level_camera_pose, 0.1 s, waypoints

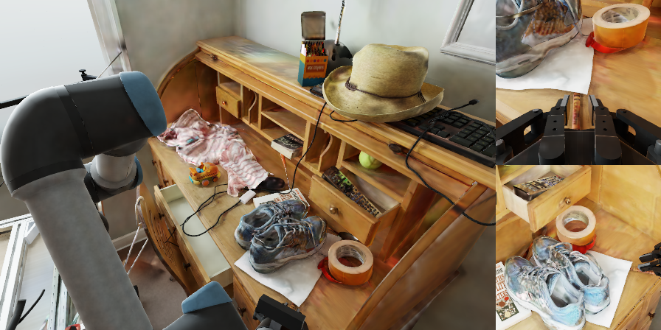R 101 681 340, 40 58 71, 87 0 -49, 24. Camera 856, 0 58 81, 100 0 0
R525670335540558571587500451024

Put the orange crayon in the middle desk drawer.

R525672335540558571587501450024
